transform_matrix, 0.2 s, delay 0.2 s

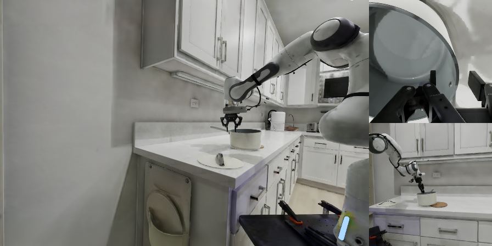R 621 151 119, 25 -17 -95, 29 95 -10, 46. Camera -343 581 192, 99 -11 -4, -11 -99 4
matrix: -0.925 0.285 0.252 0.621 0.248 0.954 -0.171 0.151 -0.289 -0.096 -0.953 0.119; gripper: 0.046

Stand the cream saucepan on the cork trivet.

matrix: -0.922 0.291 0.255 0.636 0.254 0.952 -0.169 0.152 -0.292 -0.091 -0.952 0.082
